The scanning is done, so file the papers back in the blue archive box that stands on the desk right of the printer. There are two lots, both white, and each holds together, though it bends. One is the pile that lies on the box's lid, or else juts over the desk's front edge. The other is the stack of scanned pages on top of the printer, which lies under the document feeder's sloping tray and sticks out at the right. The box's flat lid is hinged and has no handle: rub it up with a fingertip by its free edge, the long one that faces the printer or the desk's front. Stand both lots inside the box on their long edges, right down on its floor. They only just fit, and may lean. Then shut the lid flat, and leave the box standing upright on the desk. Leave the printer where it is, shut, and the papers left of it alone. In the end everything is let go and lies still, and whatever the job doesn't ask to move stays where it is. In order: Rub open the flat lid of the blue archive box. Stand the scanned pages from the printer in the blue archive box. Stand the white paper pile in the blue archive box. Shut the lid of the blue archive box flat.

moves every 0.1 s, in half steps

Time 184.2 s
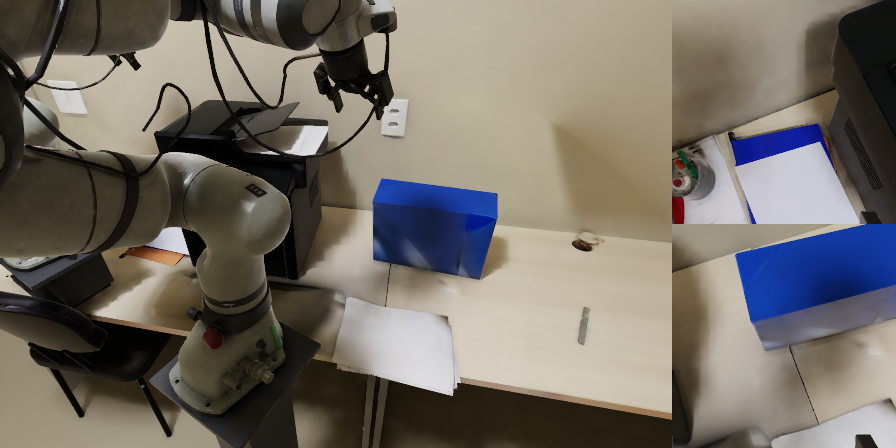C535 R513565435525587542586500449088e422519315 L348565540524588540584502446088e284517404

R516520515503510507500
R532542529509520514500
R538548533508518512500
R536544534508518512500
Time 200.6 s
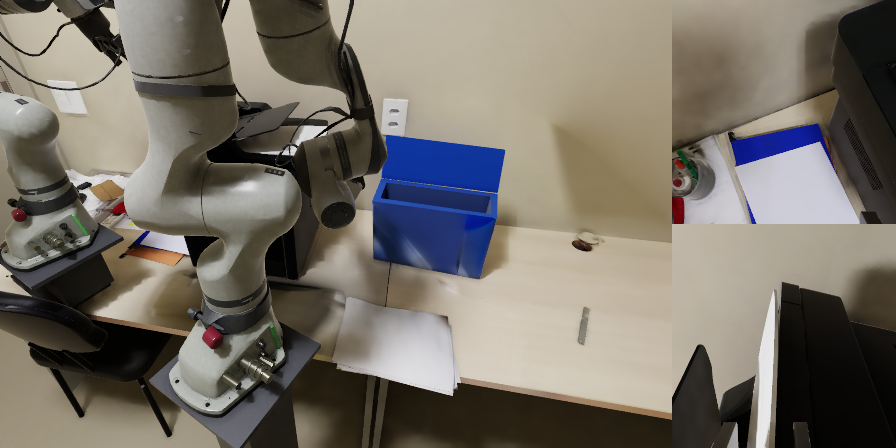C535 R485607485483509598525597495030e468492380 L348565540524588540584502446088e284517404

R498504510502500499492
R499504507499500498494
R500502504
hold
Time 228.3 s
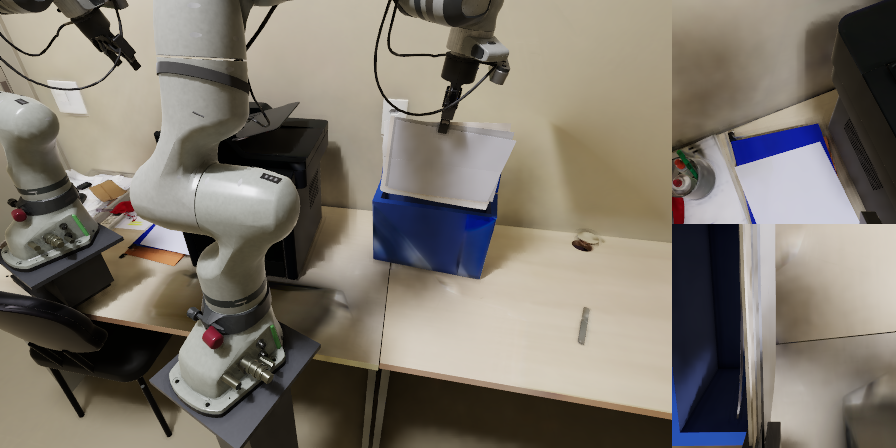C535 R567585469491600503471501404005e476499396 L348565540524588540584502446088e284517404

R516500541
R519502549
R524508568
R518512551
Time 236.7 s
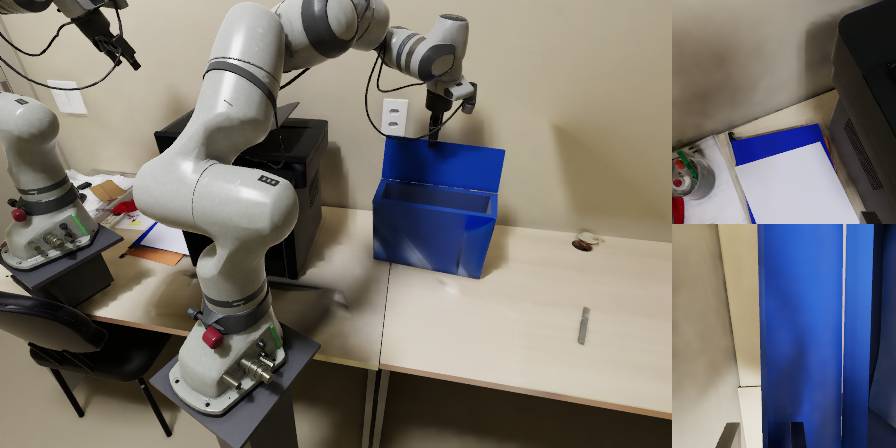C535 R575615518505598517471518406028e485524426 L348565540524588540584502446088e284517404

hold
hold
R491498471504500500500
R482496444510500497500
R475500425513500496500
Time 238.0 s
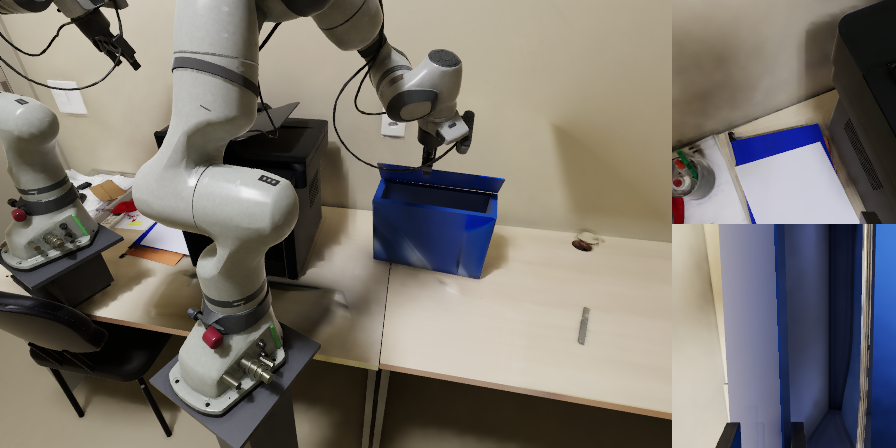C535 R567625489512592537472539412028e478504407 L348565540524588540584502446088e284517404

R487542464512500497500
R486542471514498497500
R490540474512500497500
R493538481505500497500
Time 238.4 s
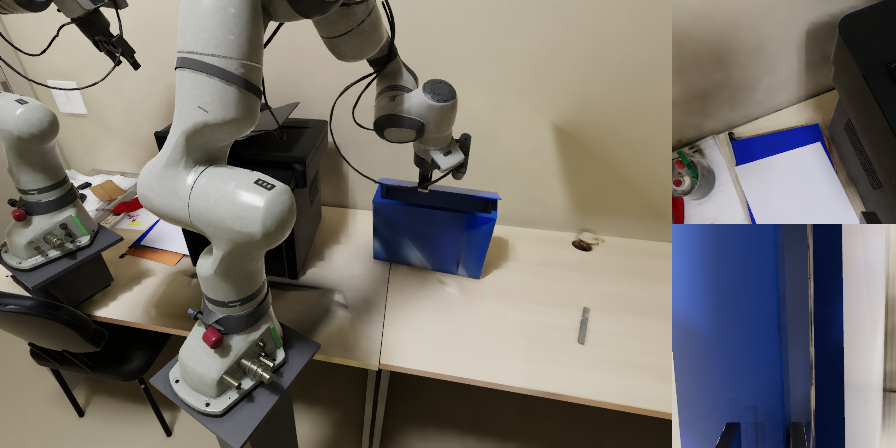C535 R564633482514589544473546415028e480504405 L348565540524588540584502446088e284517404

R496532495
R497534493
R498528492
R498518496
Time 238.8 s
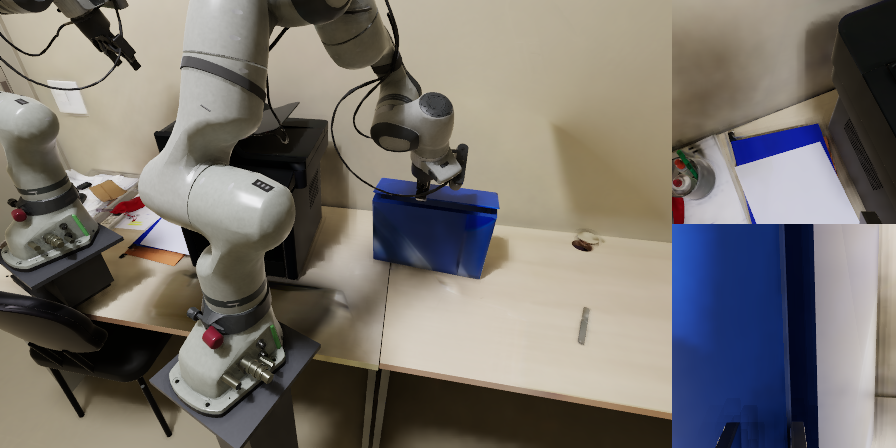C535 R563639480514589544473546415028e482506407 L348565540524588540584502446088e284517404

R498522496
R499518498
R499510498
R499506494
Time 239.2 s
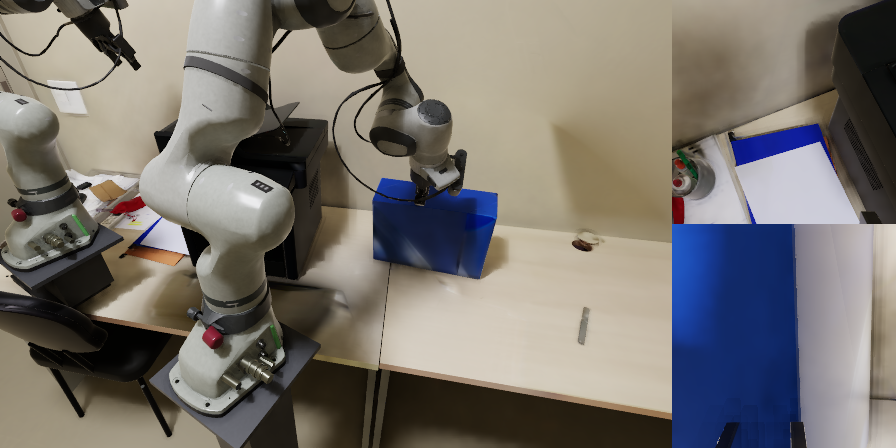C535 R563642479514589544473546416028e483507408 L348565540524588540584502446088e284517404

R497510490
R497510490
R497510493
R498506496
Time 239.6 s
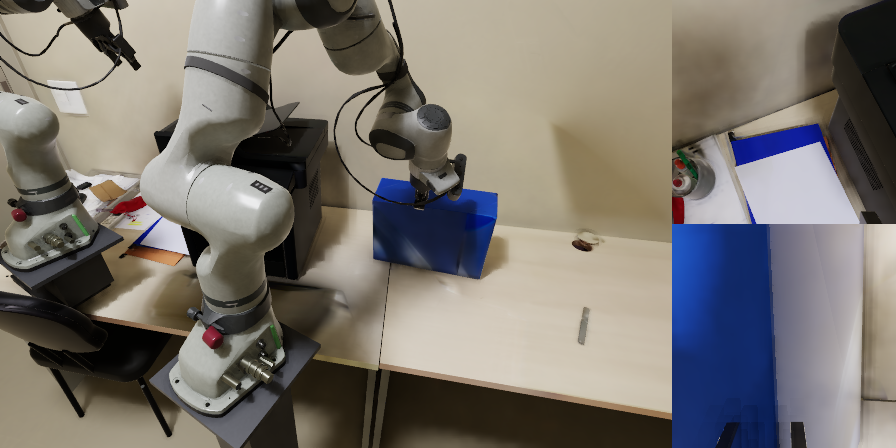C535 R562644476514589544473546416028e484507408 L348565540524588540584502446088e284517404

hold
hold
hold
R498460496500500500532
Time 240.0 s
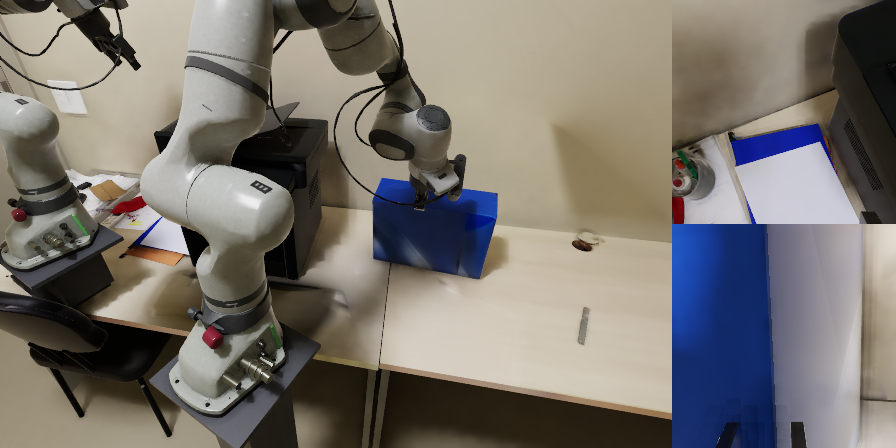C535 R562643476514589544473546416029e483506406 L348565540524588540584502446088e284517404

R497418490500500500532
R491382482496500502528
R484384477491498504519
R488394475487500506510
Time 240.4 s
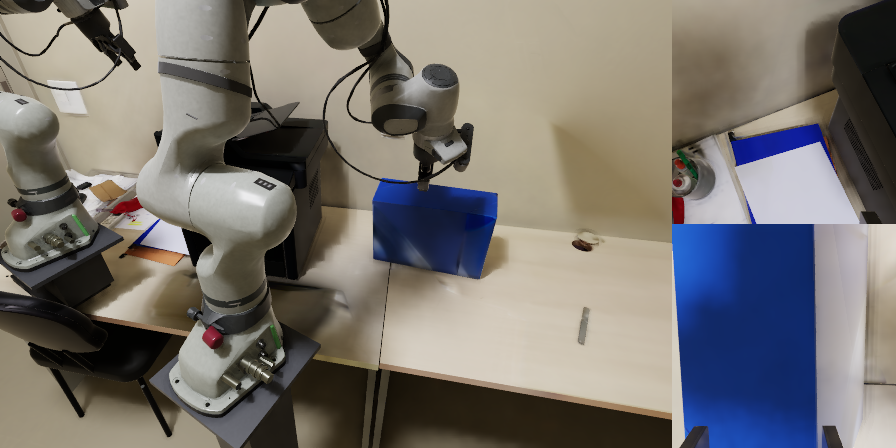C535 R562621474514590542473544414059e475498393 L348565540524588540584502446088e284517404

R489394477487500506500
R493436481491500504500
R496484491
R499518498
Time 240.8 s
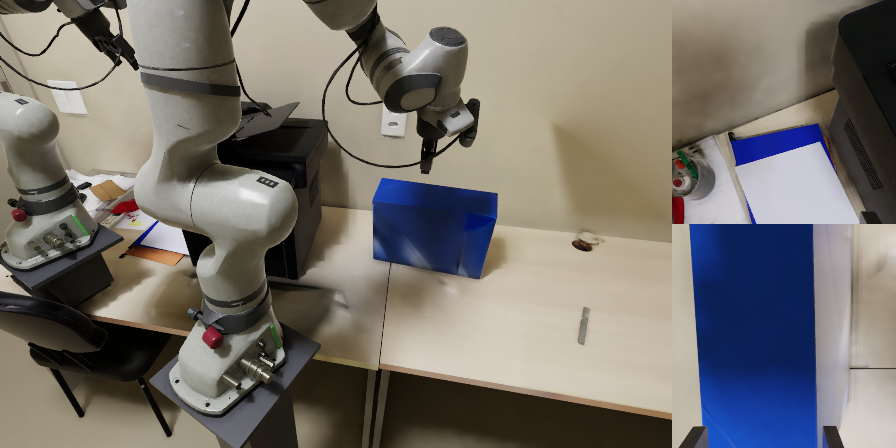C535 R561610471511592537472539412059e472494383 L348565540524588540584502446088e284517404

R499508503
R498494501
hold
hold
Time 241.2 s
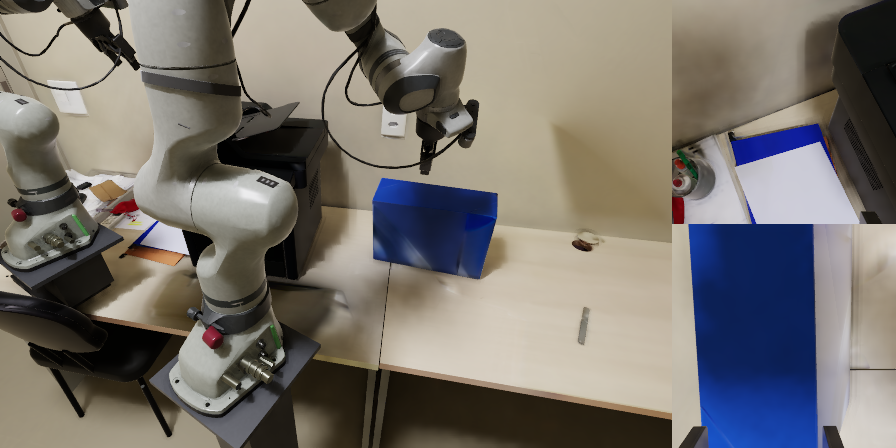C535 R561610471511592538472539412059e472494384 L348565540524588540584502446088e284517404

hold
hold
hold
hold
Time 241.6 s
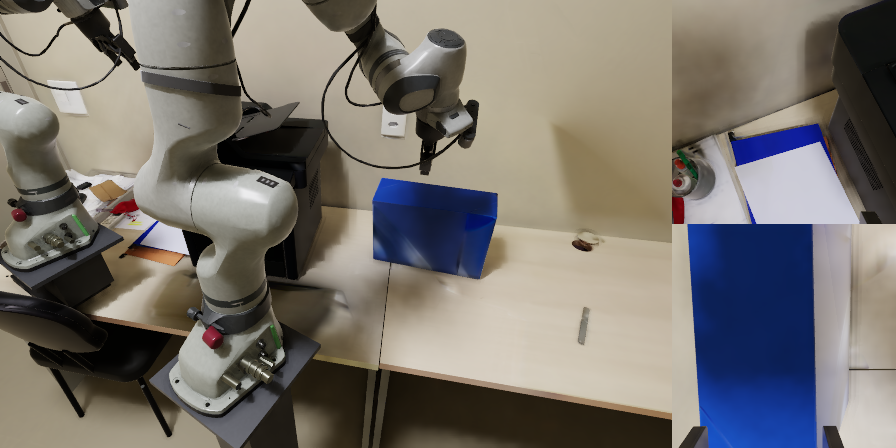C535 R561610471511592537472539412059e472494384 L348565540524588540584502446088e284517404

hold
hold
hold
hold
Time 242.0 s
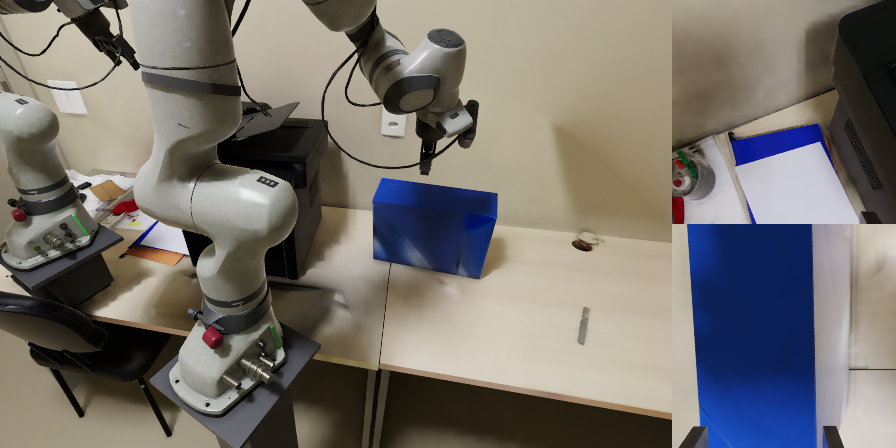C535 R560610471511592537472539412059e472494384 L348565540524588540584502446088e284517404

hold
hold
hold
hold
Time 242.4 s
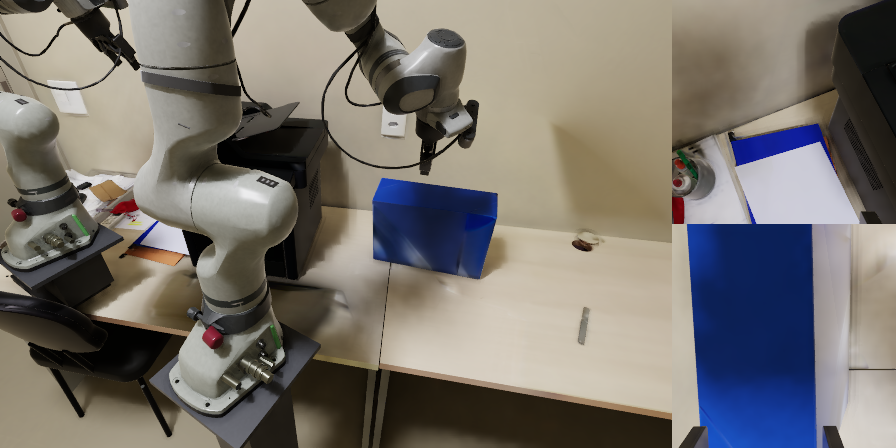C535 R560610471511592537472539412059e472494384 L348565540524588540584502446088e284517404

done
